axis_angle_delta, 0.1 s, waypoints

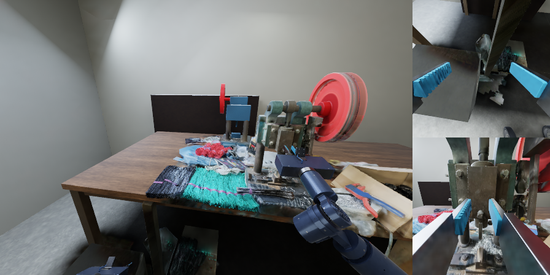R 704 -361 230, 98 -14 16, -14 -99 1, 27. L 568 398 -310, 72 -2 -69, -1 -100 3, 92. Base. Camera 133 -1 463, 95 0 -31, 1 -100 1

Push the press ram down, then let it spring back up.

right position: 0.2 0.0 0.0; rotation: 0.03 -0.63 -0.78 0.2; gripper: 0.0
left position: 0.0 0.0 0.0; rotation: 0.87 -0.37 -0.33 0.3
base: 0.0 0.0 0.0
